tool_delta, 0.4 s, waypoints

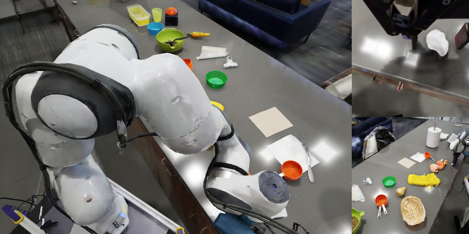R 209 768 149, 0 100 -1, 75 -1 -66, 60. Camera 781, 0 78 63, 100 0 0

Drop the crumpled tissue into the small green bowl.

R500501500500500500460
